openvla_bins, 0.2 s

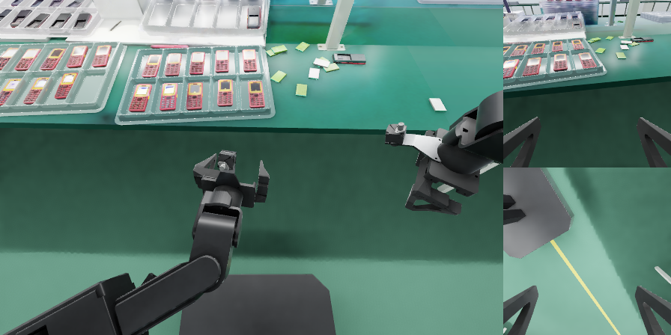R 311 30 418, -1 50 87, 50 -75 43, 99. L -31 -11 491, 15 -70 70, 99 14 -7, 99. Base. Camera 529, 0 -50 -86

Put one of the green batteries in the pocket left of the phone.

128 128 128 128 128 128 253 128 128 128 128 128 128 252 136 129 129
